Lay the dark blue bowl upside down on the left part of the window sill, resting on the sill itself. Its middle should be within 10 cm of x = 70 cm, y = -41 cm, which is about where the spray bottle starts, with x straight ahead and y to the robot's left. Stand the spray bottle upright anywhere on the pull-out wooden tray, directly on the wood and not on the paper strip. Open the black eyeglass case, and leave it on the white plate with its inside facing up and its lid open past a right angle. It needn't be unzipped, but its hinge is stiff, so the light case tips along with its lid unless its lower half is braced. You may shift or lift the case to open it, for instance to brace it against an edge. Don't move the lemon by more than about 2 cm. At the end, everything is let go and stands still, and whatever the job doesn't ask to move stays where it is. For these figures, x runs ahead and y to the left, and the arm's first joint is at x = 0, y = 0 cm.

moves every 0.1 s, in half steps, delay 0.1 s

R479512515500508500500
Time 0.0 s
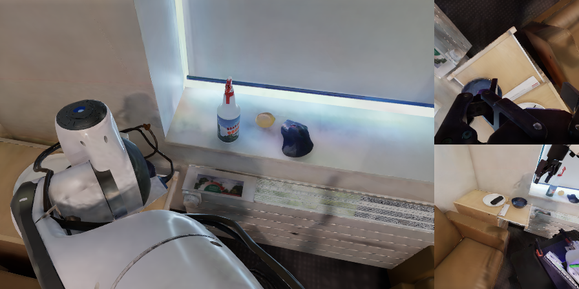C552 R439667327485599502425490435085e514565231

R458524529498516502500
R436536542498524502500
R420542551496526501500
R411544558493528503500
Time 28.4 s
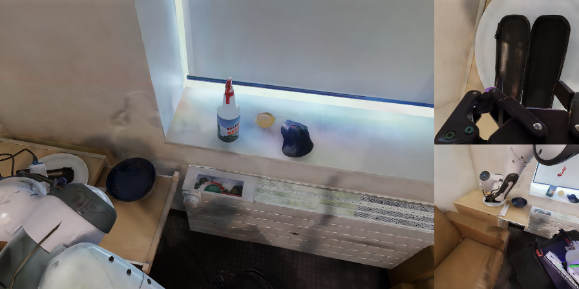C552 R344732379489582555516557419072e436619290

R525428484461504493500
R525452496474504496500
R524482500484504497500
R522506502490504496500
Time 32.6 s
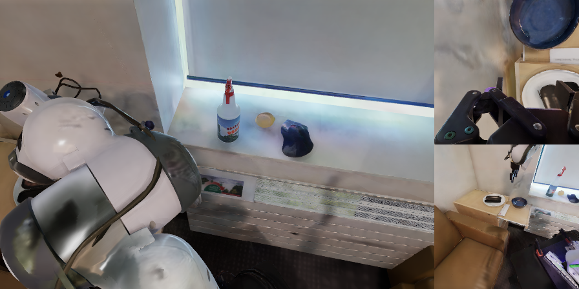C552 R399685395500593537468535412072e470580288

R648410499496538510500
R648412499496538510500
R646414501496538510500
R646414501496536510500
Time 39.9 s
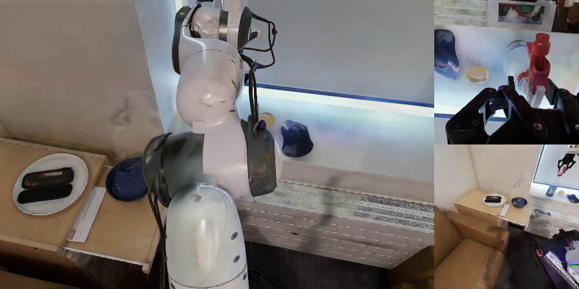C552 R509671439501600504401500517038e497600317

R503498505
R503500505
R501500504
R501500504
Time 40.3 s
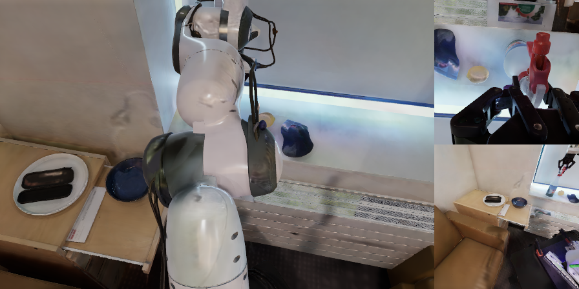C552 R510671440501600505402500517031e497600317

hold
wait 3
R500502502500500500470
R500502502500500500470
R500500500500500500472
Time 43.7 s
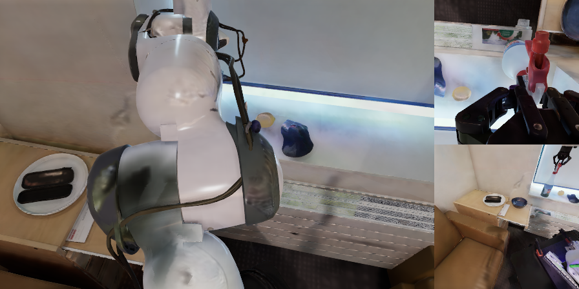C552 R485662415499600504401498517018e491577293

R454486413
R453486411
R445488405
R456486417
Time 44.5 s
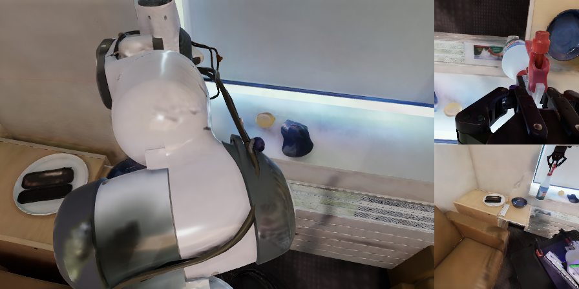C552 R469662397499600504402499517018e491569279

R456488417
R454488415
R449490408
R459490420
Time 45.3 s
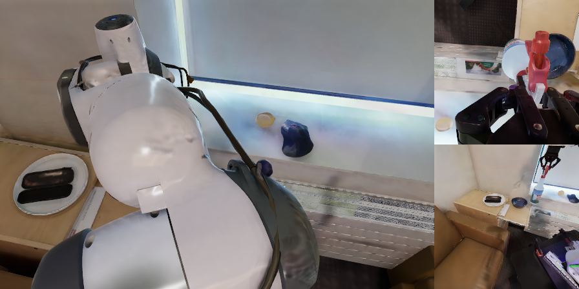C552 R453663378499600504402499517018e493565267

R459490420
R459490420
R452492413
R464492425
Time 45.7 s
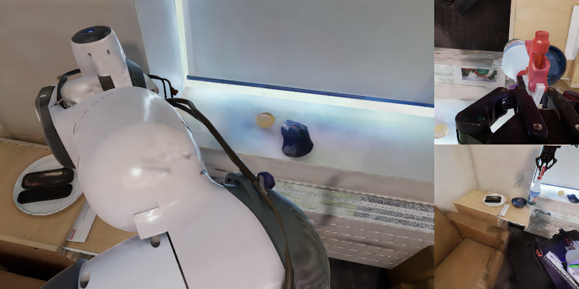C552 R445663369499600503402499517018e494564262

R463492422
R461492420
R454492415
R464490427
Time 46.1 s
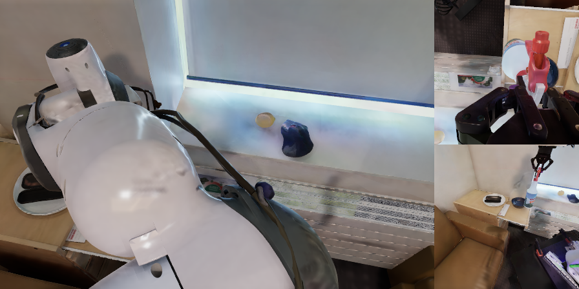C552 R437664359499600503402499517018e495563258

R464494427
R462496424
R457500418
R469498432e513496460
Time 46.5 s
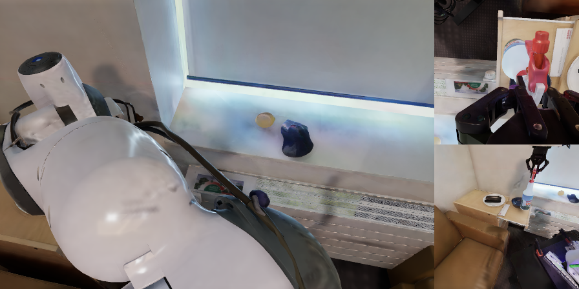C552 R429665350499600503402499517018e496563255

R481524446e505498470
R493548460
R500570465
R504578474
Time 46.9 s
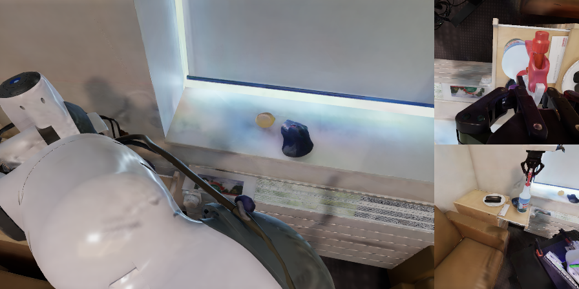C552 R423669343500600505401499517018e495563254

R505574481
R504562489
R506548491
R503532492
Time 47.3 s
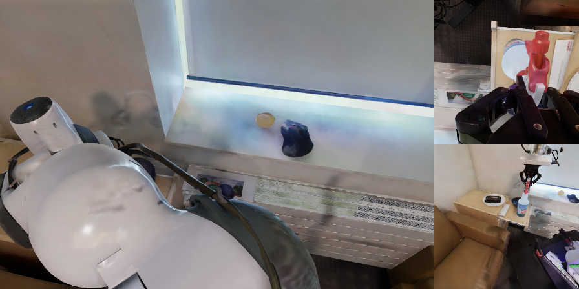C552 R423681341500600504401499517018e493563256

R503522492
R503518492
R505516493
R505514493
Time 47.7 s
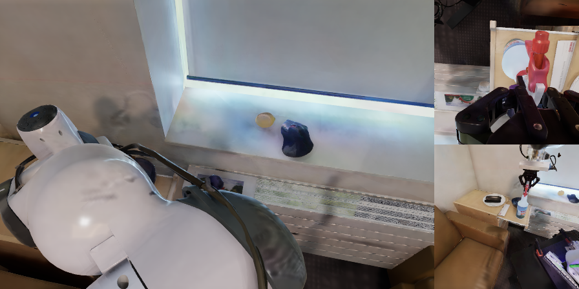C552 R423685341499600504401499517018e491563258

R506514491
R506516491
R506516491
R506512491
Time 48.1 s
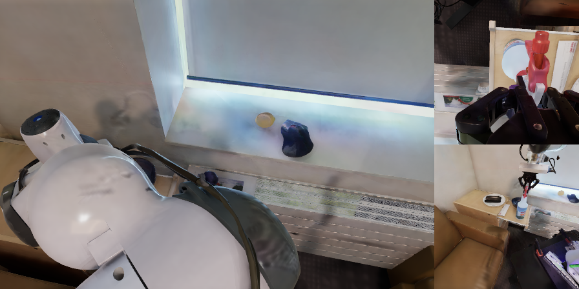C552 R423688341499600504402499517018e490564259

R505506493
R505500493
R507496493
R507496493
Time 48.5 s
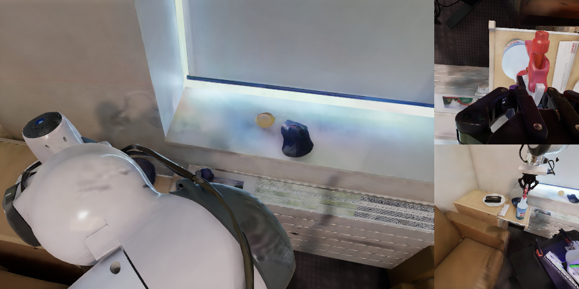C552 R423689341499600504402499517018e490564260

R507496493
R507496493
R507496493
R505494495
R505492495
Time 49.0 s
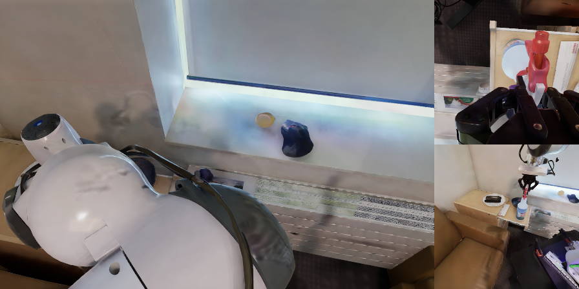C552 R423690341500600505401500517018e490564260

R505492497
R502494498
hold
hold
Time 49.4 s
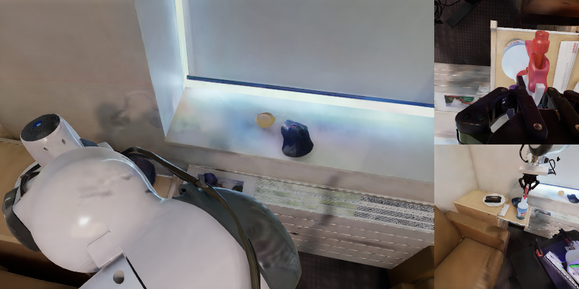C552 R424689340500600505401499517018e490564259

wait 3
R500506500
R500512500
R500516500
R498518502
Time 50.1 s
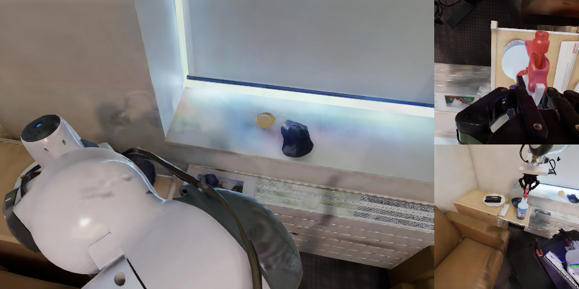C552 R424689340500600505401499517018e491563259

R495516503500500500540
R495512505500500500540
R495510507500500500540
R495512505500500500532
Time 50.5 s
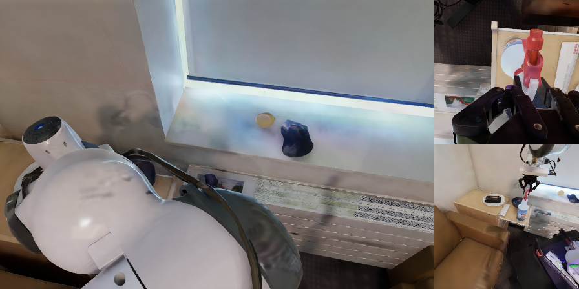C552 R425690340500600506401499517031e491563259

R495512505500500500523
R495512503498500500514
R497512504498500500506
R497510504
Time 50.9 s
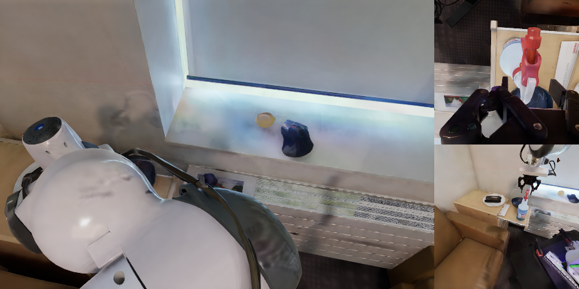C552 R424690340500600506401499517058e490564259

R497506504
R497502504
R497498504
R498496502
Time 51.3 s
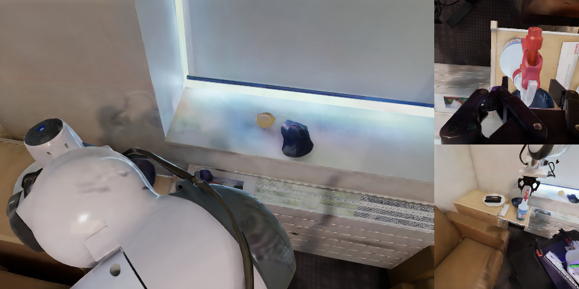C552 R424691340500600505401499517058e490564260

hold
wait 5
R500472498
R500444498
R501398496
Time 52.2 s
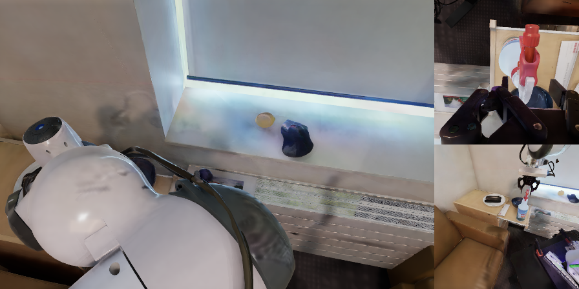C552 R424690341500600506401499517058e490564259

R503360494
R498360502499492496500
R492374511497486491500
R482432531497474483500
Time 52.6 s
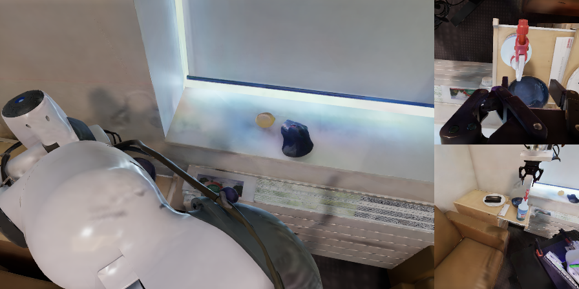C552 R423673343502600506401501516058e493563255

R473484552496464475500
R465526571496458467500
R455550582494456464500
R460546568493466472500
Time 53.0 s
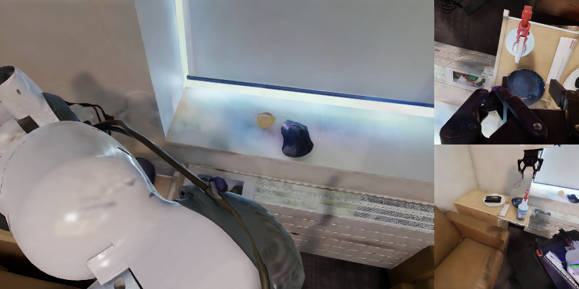C552 R421667349511599506401511500058e489564259

R458550566494472477500
R458550564496476479500
R456554567498476479500
R462542552499480484500
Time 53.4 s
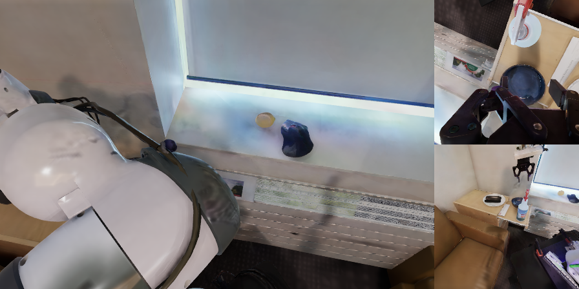C552 R416676358521598505403522486058e479569272

R461550550498484487500
R461556548500486490500
R461564552499488492500
R466554545501490494500
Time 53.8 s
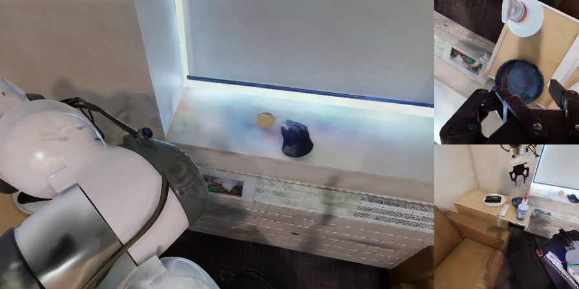C552 R412684364526596506406526480058e472575280

R462560546501492496494
R457564549502492498494
R454572553504492499500
R460562546504494499500
